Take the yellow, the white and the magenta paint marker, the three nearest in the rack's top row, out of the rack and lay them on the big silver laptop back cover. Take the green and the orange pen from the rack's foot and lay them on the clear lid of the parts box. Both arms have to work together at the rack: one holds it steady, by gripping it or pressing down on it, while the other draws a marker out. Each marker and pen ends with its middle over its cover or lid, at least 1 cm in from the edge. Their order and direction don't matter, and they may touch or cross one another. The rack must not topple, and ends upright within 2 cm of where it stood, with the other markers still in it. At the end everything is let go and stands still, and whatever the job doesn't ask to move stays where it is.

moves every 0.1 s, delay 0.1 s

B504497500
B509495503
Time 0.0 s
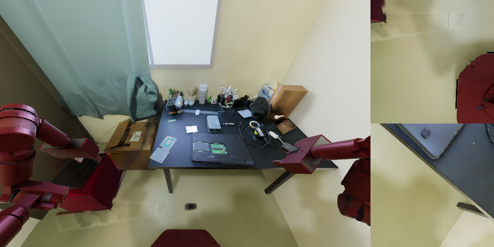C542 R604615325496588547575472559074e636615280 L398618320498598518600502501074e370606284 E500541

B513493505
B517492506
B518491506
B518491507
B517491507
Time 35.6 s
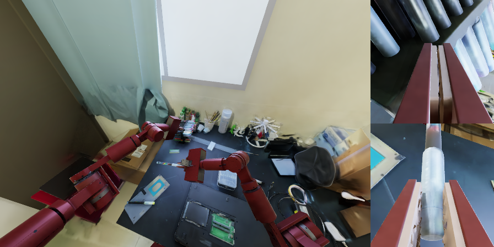C542 R489643332428561532518473594008e579634259 L495641403555559559541419543000e416599300 E500541

R460519453487499506500e487505477
R463519457488499506500e492504481
R466520461490499505500
R473524469492500504500
R480528476494500503500
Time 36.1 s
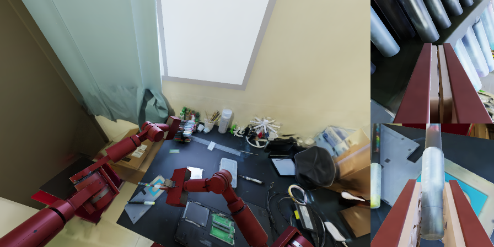C542 R470653310421559519519495598008e573636247 L495641403555559559541419543000e416599300 E500541

R489529486496500502500e506503495
R494527493e510503502
R499521498
R500515500
R500508500
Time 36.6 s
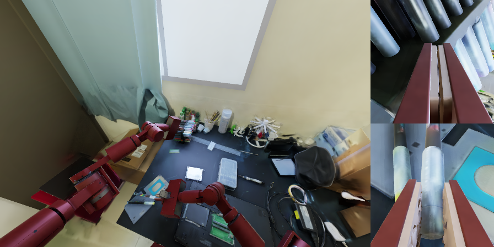C542 R465666304420558516519500598008e573637243 L495641403555559559541419543000e416599300 E500541

R500503500
hold
hold
R500500500500500500514
R500500500500500500513
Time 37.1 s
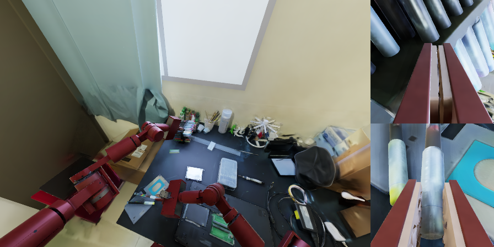C542 R465667304420558516520500598016e574637243 L495641403555559559541419543000e416599300 E500541

hold
hold
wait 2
R503488499
R505476499
R510465505502500499500
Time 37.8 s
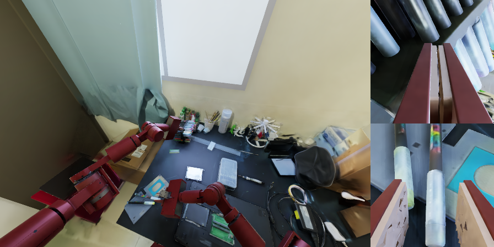C542 R466664304419557516519500598021e574637244 L495641403555559559541419543000e416599300 E500541

R514457511503500498500
R519463531509501495500e510493536
R522472547513501492500e513490545
R523480556516501491500
R522484558516502491500
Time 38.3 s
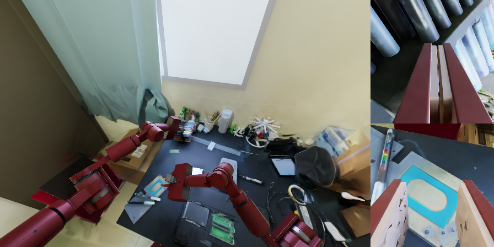C542 R475647318425561525519485597021e577634257 L495641403555559559541419543000e416599300 E500541

R523487559516502491500
R522486559516502491500
R522486559516502491500
R522486558516502491500e511482531
R523486559516502491500
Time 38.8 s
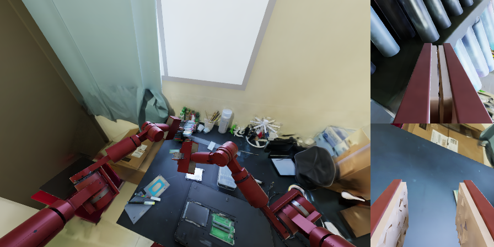C542 R486639349437562546517454587021e581626274 L495641403555559559541419543000e416599300 E500541

R523486559516502490500
R522486557515502491500
R521486556515502491500
R521490550513502493500e497490510
R520493543511501494500e495494505
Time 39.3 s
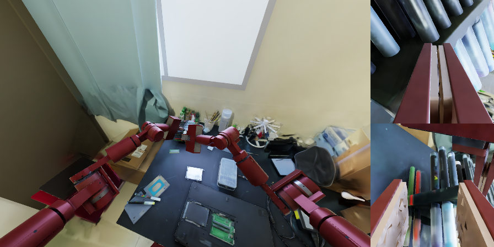C542 R498633379449556565510429570021e586618287 L495641403555559559541419543000e416599300 E500541

R519503531506501497500
R519508523503501499500
R517510516
R513509512
R507505506e495502497
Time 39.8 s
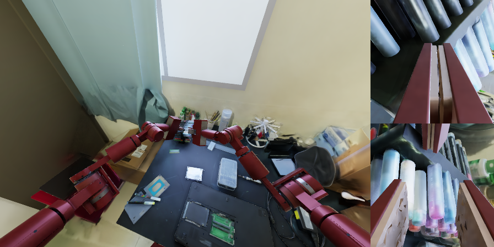C542 R508635393452553570507423563021e587616288 L495641403555559559541419543000e416599300 E500541

R502501501e493502496
hold
hold
hold
R494504505
R488507509
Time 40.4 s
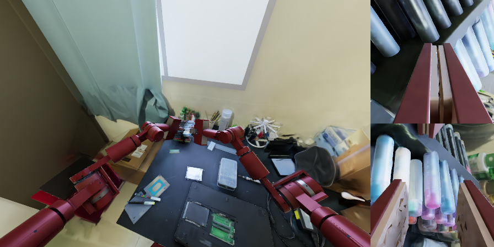C542 R509636394452553570507423563021e586616288 L495641403555559559541419543000e416599300 E500541

R485508511
R486509512
R494508512
R502508510499499500500e489495501
R505506507e492498498
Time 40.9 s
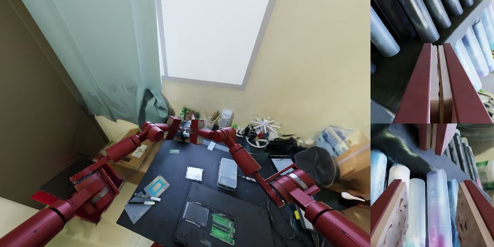C542 R505641400452553570506423563021e580612291 L495641403555559559541419543000e416599300 E500541

R505504504
R503502503500501500494
R501501501500501500494
R500500500500500500490
R500501500500500500491
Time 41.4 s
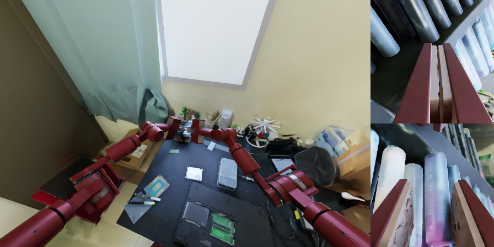C542 R506642402452554570506423563013e578612290 L495641403555559559541419543000e416599300 E500541

R500500500500500500494
R500500500500500500495
R500500500500500500495
R500500500500500500495
R500501500500500500504
R503501500500498501500
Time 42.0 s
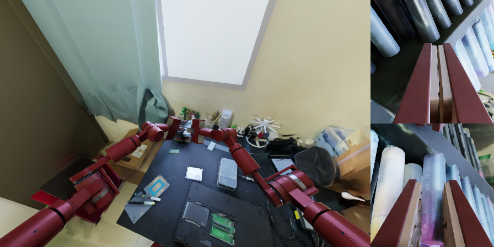C542 R506642402452553570506423563008e579612290 L495641403555559559541419543000e416599300 E500541

R505501500501497502500
R507500499
R509499498
R506500498
R502501499e496502497
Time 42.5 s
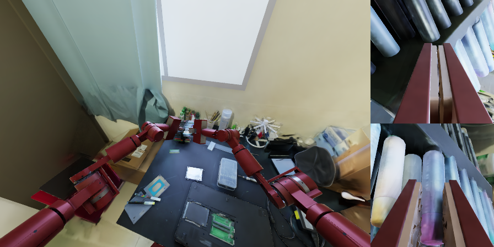C542 R508641401449552569506422563008e581613290 L495641403555559559541419543000e416599300 E500541

Re495501498
hold
hold
hold
R510497496
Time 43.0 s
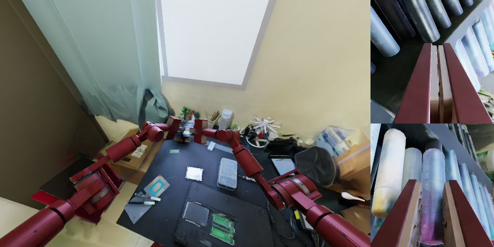C542 R509642401449552569506422563008e581614289 L495641403555559559541419543000e416599300 E500541

R520495491
R527495488
R530494487
R532493487
R532493487
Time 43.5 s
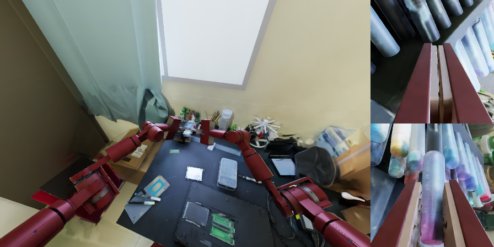C542 R522638395450552569505422562008e590620284 L495641403555559559541419543000e416599300 E500541

R532493486e516512486
R532492485e516511486
R516484474499500501500
R501476465498500501500
R481485458490499504500
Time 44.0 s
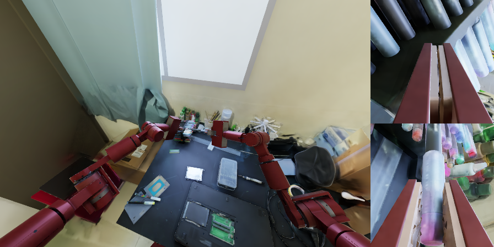C542 R533631385449552569507423563008e597625278 L495641403555559559541419543000e416599300 E500541

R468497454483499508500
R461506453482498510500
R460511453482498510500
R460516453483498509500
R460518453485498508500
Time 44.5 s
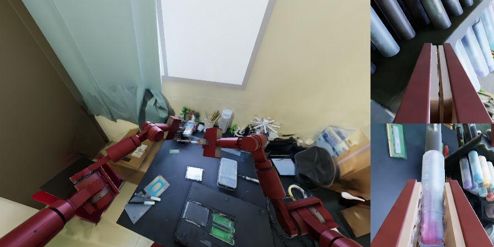C542 R515632361439561551515446583008e588628273 L495641403555559559541419543000e416599300 E500541

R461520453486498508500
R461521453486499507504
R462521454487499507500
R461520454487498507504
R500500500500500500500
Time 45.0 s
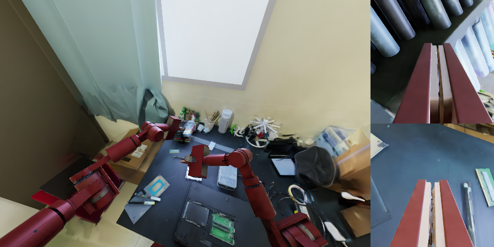C542 R494642337429563533519472594000e578632261 L495641403555559559541419543000e416599300 E500541

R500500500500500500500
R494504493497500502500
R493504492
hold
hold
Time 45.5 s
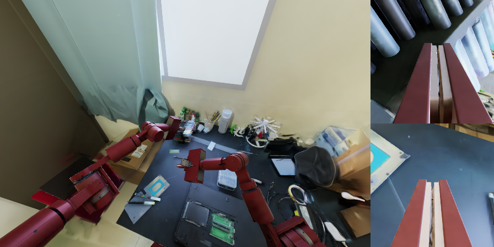C542 R492643334428562530518475595000e576633259 L495641403555559559541419543000e416599300 E500541

hold
R504504510497501498540
R507508519495501497540
R511512531492501495524
R514517539489502494505
R516517544488502494500e504471548
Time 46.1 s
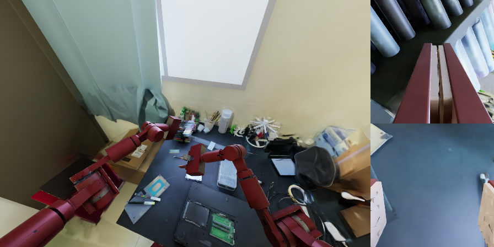C542 R497649346433570524520486597045e576626270 L495641403555559559541419543000e416599300 E500541

R516519545488502493500e503465549
R514522538491502494500
R509524528493501496500
R505526516495500498500
R502523509
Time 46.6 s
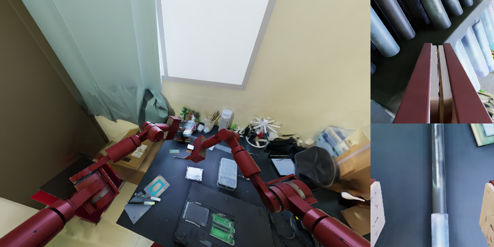C542 R503661362440579514521499598045e576614287 L495641403555559559541419543000e416599300 E500541

R501519503
R500514501
R500508500
R500502500
hold
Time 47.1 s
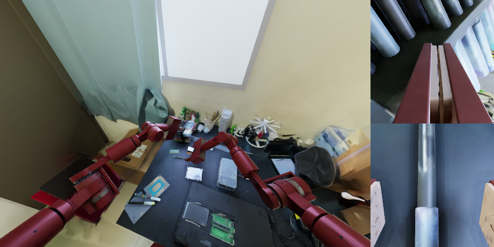C542 R504669364440579513521500598045e575612289 L495641403555559559541419543000e416599300 E500541

hold
R500501500
R500502500
R500503500
R500503500
R500503499
R500503499
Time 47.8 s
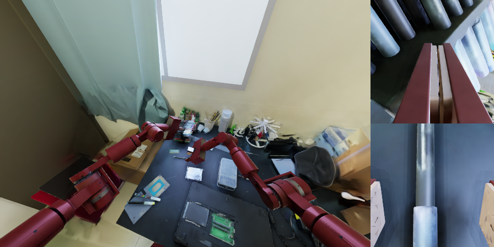C542 R504669364440579513521500598045e575612289 L495641403555559559541419543000e416599300 E500541

R500502500
R500502500
R500503500
R500503500
R499502500
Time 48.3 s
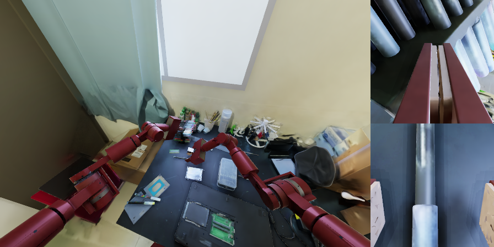C542 R504670364440579513521499598045e575612288 L495641403555559559541419543000e416599300 E500541

R500502500
R500503500
R500503500
R500503500
R500503500
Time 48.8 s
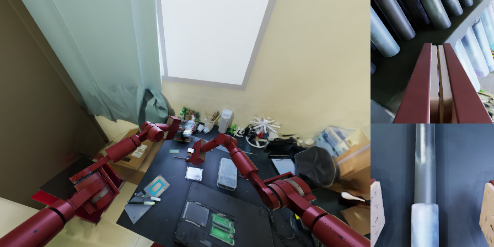C542 R504672364440579513521500598045e575612288 L495641403555559559541419543000e416599300 E500541

R500502500
R500500500
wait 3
R500499500500500500494
R500498500500500500494
R500499500500500500488
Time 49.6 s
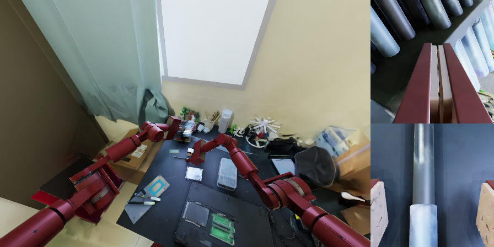C542 R504672364440579513521500598041e575612288 L495641403555559559541419543000e416599300 E500541

R500500500500500500488
R500500500500500500488
R500500500500500500488
R500500500500500500488
R500500500500500500489
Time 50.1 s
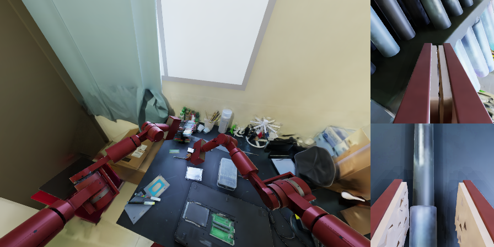C542 R503671364440579513521499598019e575612288 L495641403555559559541419543000e416599300 E500541

R500501500500500500491
R500501500500500500493
R500500500500500500495
R500500499500500500495
R500500500500500500495
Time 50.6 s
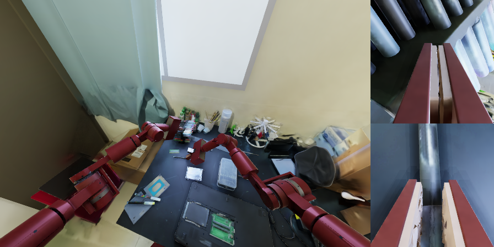C542 R503671364440579514521499598008e575612288 L495641403555559559541419543000e416599300 E500541

R500501500500500500504
hold
hold
hold
R500489500
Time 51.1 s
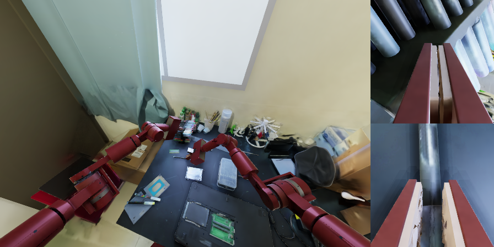C542 R503671364440579513521499598008e575612288 L495641403555559559541419543000e416599300 E500541

R500478500
R496466495
R493457490
R479469473500499499500
R466482458
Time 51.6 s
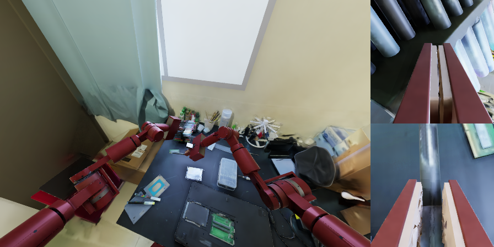C542 R500656361440579514521499598008e574613287 L495641403555559559541419543000e416599300 E500541

R460494450499499498500
R460501450
R459503449
R459502449500499499500
R460502450500499498500e484506482
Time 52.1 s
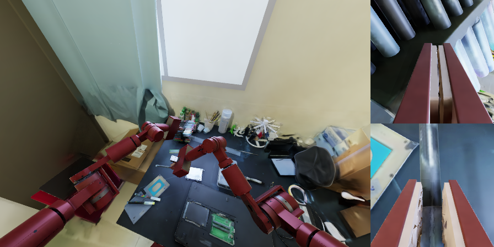C542 R480653336442580513521500598008e564620274 L495641403555559559541419543000e416599300 E500541

R461502452e487503486
R467508460500498499500
R472515466
R483522478
R491526488e506505499
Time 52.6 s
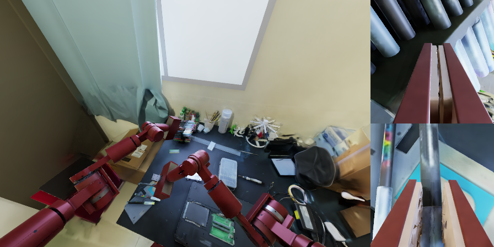C542 R462658315443582511519500598008e557622266 L495641403555559559541419543000e416599300 E500541

R496523495e510503507
R500517500
R500508500
R500502500
hold
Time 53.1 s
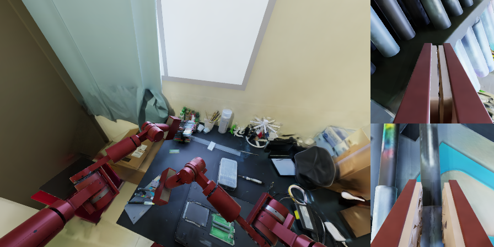C542 R461666313444582511519499598008e559624265 L495641403555559559541419543000e416599300 E500541

hold
R500501500500500499514
R500501500500500499513
R500500500500500500505
hold
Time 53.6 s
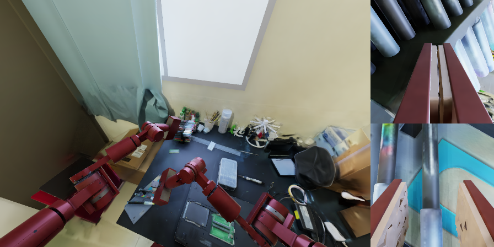C542 R461667313444582511519500598021e559624266 L495641403555559559541419543000e416599300 E500541

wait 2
R502489499
R503477499
R507465504502500499500
R512458509503500498500e507489524
R521469528510500496500e515489530
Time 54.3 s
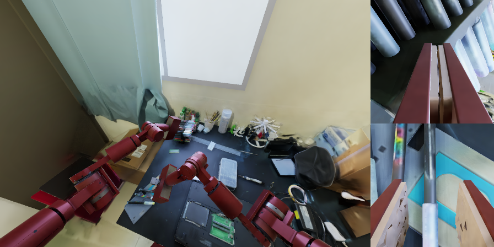C542 R463653314445582513519497598021e561622270 L495641403555559559541419543000e416599300 E500541

R529483545517500493500
R532494552519501492500
R532500554520500492500
R532504555520500492500
R531504555520501492500
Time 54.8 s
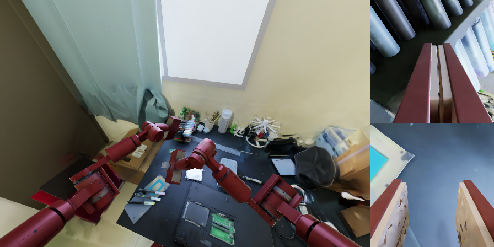C542 R478649337455581538517466593021e570619280 L495641403555559559541419543000e416599300 E500541

R531504554520501491500
R532503554519500491500
R531503553519500492500e514505499
R530503551519501493500e511507496
R527506542515501494500
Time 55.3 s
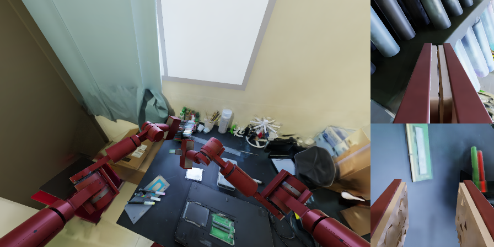C542 R494651365467568566509433574021e579619284 L495641403555559559541419543000e416599300 E500541

R526507538512500494500
R522510529507500497500
R520512522503500499500e505505495
R516511515e501506493
R512510510
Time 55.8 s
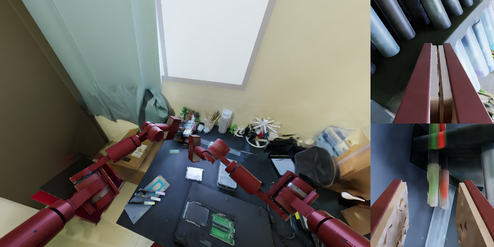C542 R505655381471559575504422563021e584621284 L495641403555559559541419543000e416599300 E500541

R506505505
R502502502
hold
hold
hold
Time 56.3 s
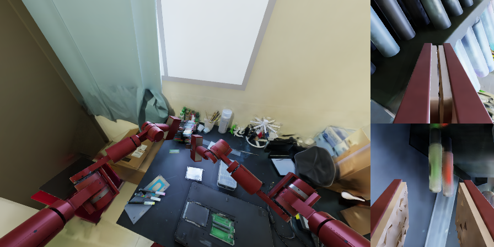C542 R508657383471559576504422563021e584621283 L495641403555559559541419543000e416599300 E500541

hold
R495503504
R490506509
R487507512
R486508513
R488508513e478492501
R491507513e480492501
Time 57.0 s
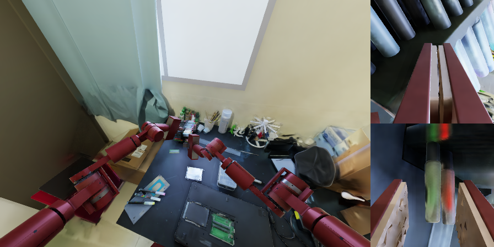C542 R504661389472559576504422563021e578617286 L495641403555559559541419543000e416599300 E500541

R498508510
R503506509
R506505507
R505504505
R503502502500500500494
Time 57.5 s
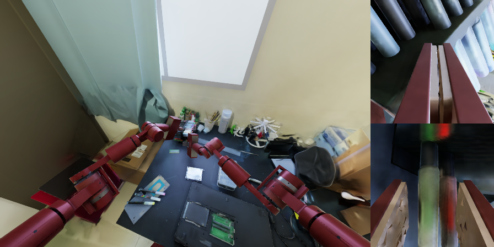C542 R504664394471559575504422563021e574615286 L495641403555559559541419543000e416599300 E500541

R501501500500500500494e497502497
R500500500500500500490e496502497
R500501500500500500491
R499500500500500500494
R500500500500500500495
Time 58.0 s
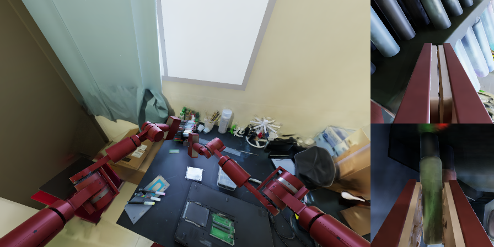C542 R505665394471559575504422563008e574615286 L495641403555559559541419543000e416599300 E500541

R500500500500500500495
R500501500500500500495
R500500500500500500495
R502500500500500500504
R505501500
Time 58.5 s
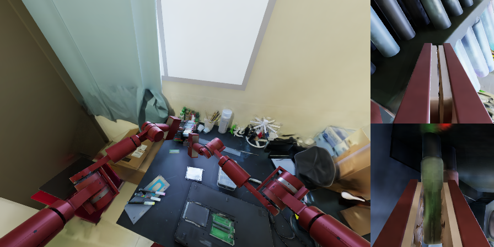C542 R504665394471559575504422563007e574616286 L495641403555559559541419543000e416599300 E500541

R507499498
R508499497
R505500499
hold
hold
